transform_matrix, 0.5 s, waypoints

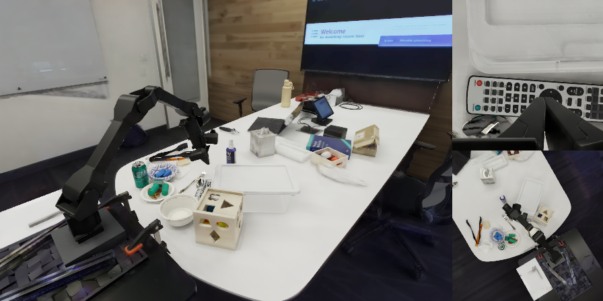R 489 73 164, 20 -26 -94, -76 -64 2, 0. Camera -58 -579 638, 64 63 -45, 69 -72 -2
matrix: 0.614 -0.765 0.195 0.489 -0.718 -0.644 -0.264 0.073 0.328 0.022 -0.945 0.164; gripper: 0.000

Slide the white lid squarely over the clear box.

matrix: 0.613 -0.765 0.197 0.489 -0.720 -0.643 -0.261 0.073 0.326 0.018 -0.945 0.142
